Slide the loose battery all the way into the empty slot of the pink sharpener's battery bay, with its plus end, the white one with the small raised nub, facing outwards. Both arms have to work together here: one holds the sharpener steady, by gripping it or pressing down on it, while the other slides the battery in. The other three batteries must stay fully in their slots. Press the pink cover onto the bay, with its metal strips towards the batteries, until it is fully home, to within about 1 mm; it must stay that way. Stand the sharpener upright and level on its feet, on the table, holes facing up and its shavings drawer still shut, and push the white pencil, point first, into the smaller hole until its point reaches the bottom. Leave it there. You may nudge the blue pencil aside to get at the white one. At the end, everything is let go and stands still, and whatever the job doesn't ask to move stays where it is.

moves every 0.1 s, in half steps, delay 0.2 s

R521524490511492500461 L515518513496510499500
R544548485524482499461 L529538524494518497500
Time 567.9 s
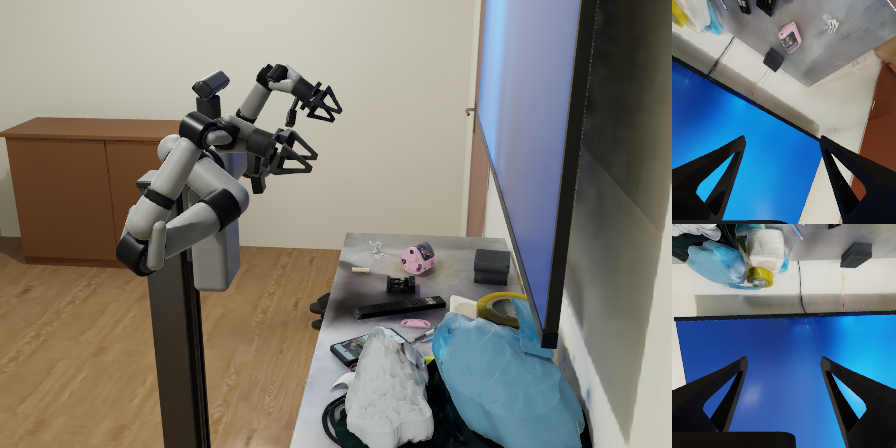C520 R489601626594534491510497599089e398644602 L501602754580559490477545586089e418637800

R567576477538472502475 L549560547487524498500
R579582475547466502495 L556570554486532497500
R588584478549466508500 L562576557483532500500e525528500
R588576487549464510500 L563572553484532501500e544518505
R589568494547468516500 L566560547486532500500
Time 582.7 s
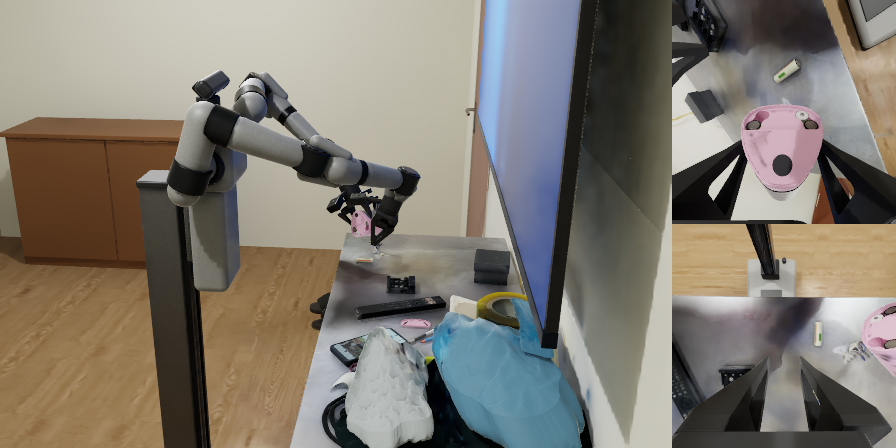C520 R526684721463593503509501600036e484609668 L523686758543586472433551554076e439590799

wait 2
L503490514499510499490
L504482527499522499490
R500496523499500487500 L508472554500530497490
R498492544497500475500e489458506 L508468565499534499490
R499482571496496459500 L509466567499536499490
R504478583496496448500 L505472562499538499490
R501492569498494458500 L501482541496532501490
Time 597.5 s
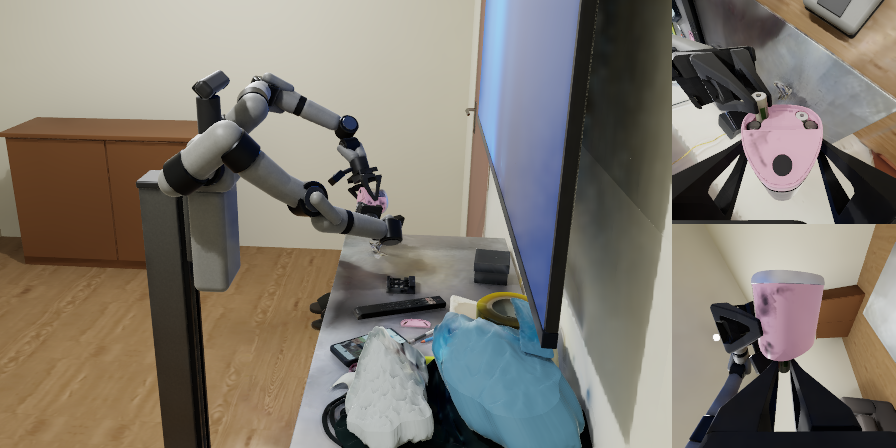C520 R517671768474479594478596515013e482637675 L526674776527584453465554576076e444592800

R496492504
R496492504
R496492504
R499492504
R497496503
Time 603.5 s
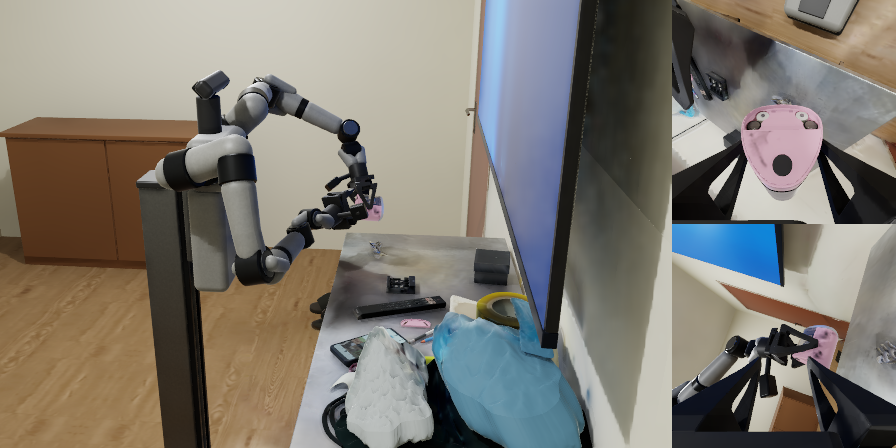C520 R514660748558480579537593497056e453663630 L523679769521588457482547586076e445593800

R502474445482504445500e492472458 L502502462510524493490
R500478449482500445500e490474459 L497506463510524493490
R503478449482498445500 L499506465510524493490
R500484452481496446500 L499504462510524493490
R506484452479498445500 L499504462509524494490
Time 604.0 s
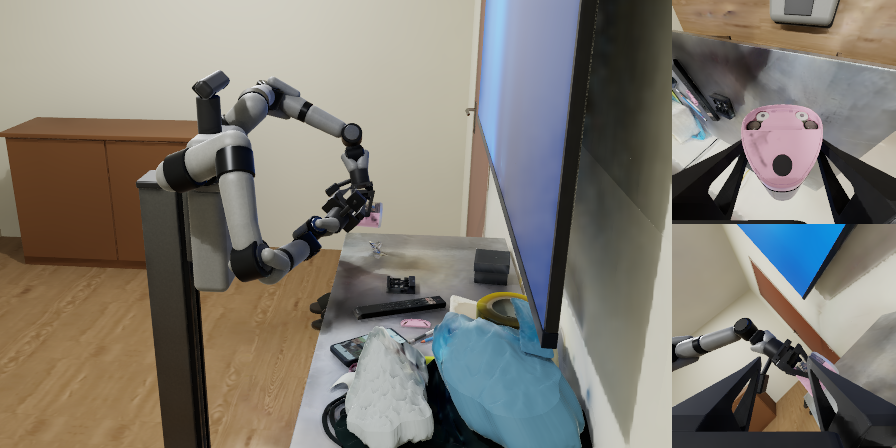C520 R514653735547466582576563483056e453655620 L523681761517590460501540592076e448595800

R503490455478494446500 L497504463509524494490
R500492460476492447500 L499506465510522493490
R502494459475492446500e496472476 L496506462510522493490
R500496460474488447500e496476479 L496506462511524494490e514526503
R500504458474488450500 L496506462511524494490e516528502
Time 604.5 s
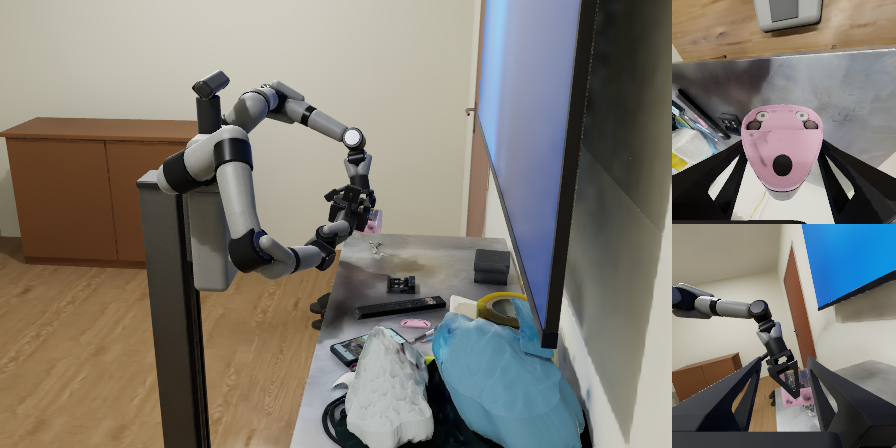C520 R515650724526465590596517479056e454646613 L522683753514592464521532592076e451598799

R499510456471486450500 L495514463509522494490
R502506453469486452500 L485520465510524499490
R503508455468486453500 L490516462510524496490
R502514453465484453500 L492514460510524496490
R503516452464482454500 L492512463510522496490
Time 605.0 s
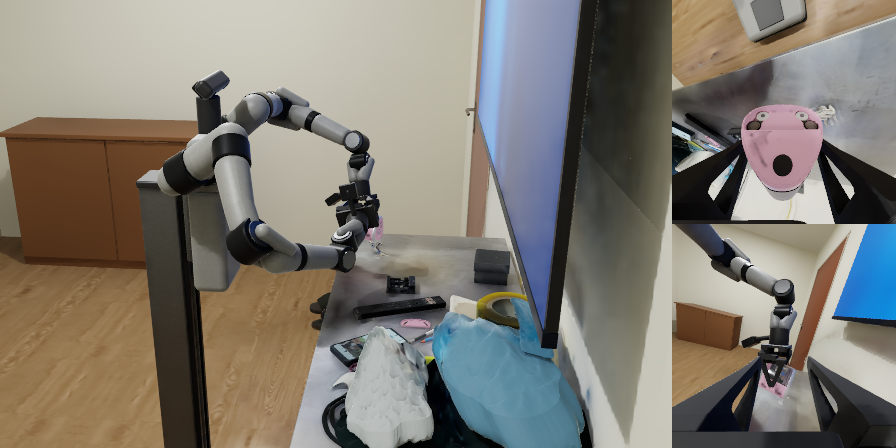C520 R515651714504481598595471491056e454639608 L521685745512595471540522589076e455603799

R505516451462482456500e499474487 L492510463510522496490
R506518449462484459500e499478487 L493510462510524496490
R505524448462482461500 L495508460510524493490
R503532446458482463500 L495508460510524493490
R516522439456484461500 L496508462510524493490
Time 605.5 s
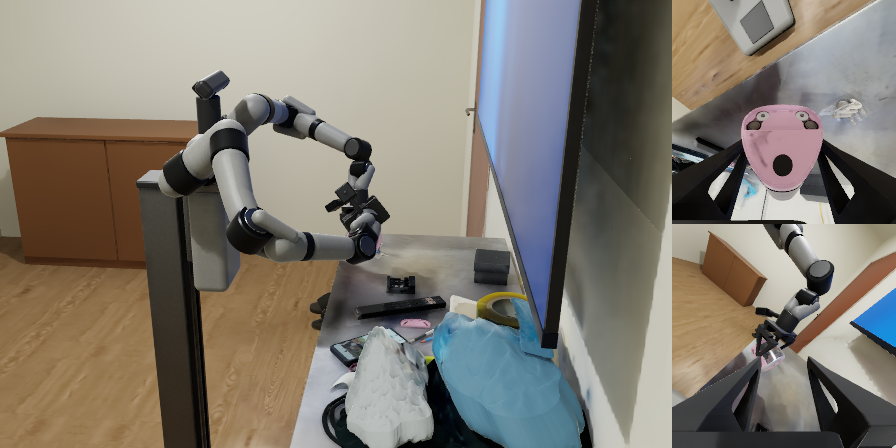C520 R517656703489514598576438518056e455631605 L519689737510597477557514581076e460609796

R518520438456482461500 L497508463510524493490
R523524435454484464500 L496510462509524492490e523536483
R525526434454486467500 L495514460507524493490e521536482
R530522431452486468500e504482499 L497520466504520493490
R535524427449486468500e504486499 L496526473503516494490
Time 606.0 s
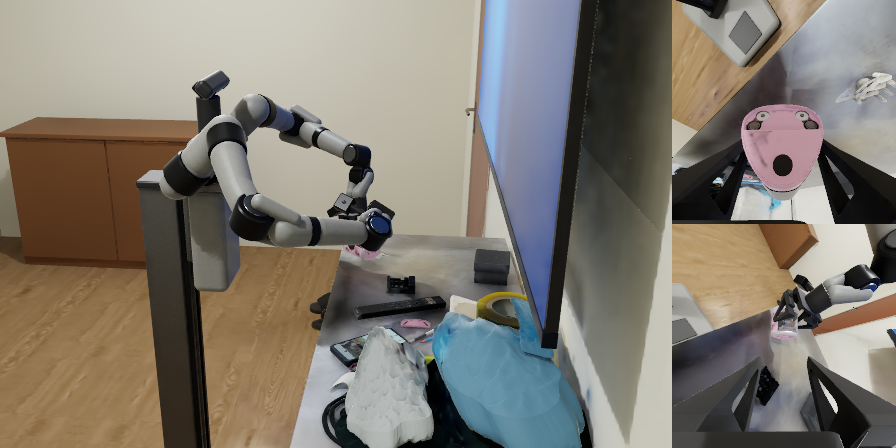C520 R521664689487554583549430553056e457623604 L519691729512598483572503569076e465616793

R536526428451488470500 L492526480499510496490
R536526428451488473500 L492524486497506497490
R544520425449490474500 L494518491497502497490
R549518424446492474500 L497516494497502497490
R549518427446492474500 L500512494496502496490
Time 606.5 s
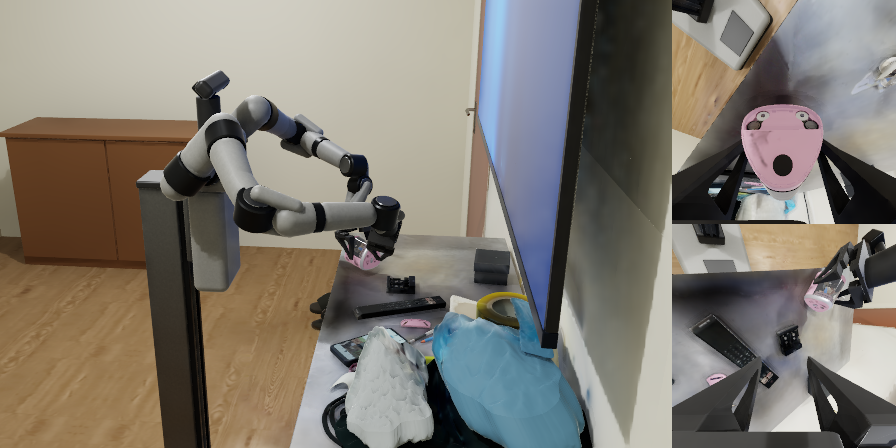C520 R530671670498586552526451583056e459620605 L518697725515598484578498562076e466621791

R549518427449490474500e511510509 L499510496e497494503
R550524423448490476500e511522509 L496510499e497492503
R547534425448492476500 L501506501497500497490
R526556458468494487500 L507506504
R513560485487496496500 L504508504
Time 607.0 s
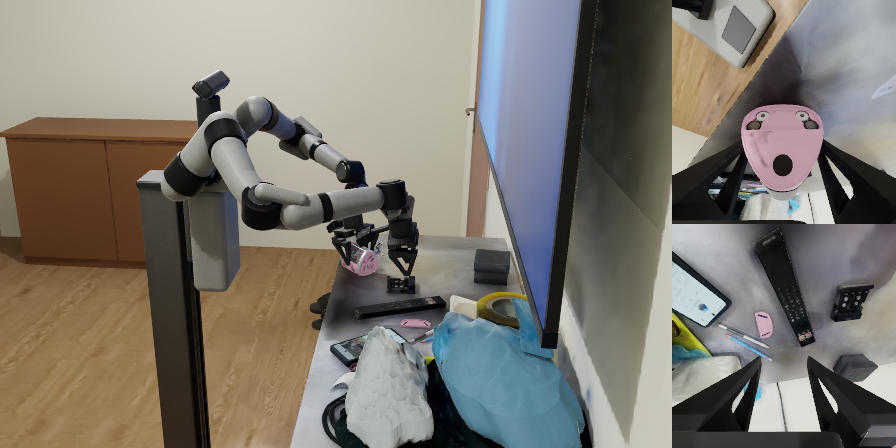C520 R545676649520598508513490599056e462620607 L517700723515597481579500561076e466622792

R504536499 L501506501
R499514501
hold
hold
hold
